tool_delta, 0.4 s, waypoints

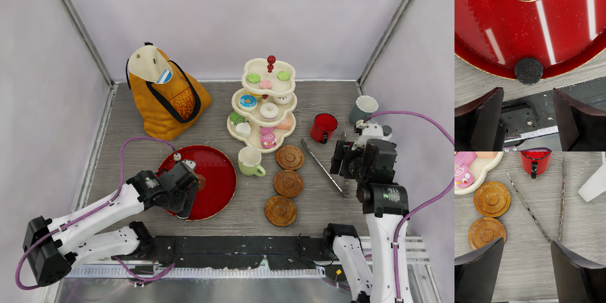R 333 727 385, 6 57 82, 100 0 -8, 57. L -168 859 297, 11 93 34, 96 0 -30, 60. Camera 961, -2 87 50, 100 2 0

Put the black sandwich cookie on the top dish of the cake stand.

R500500500500500500501 L487502556499501500501
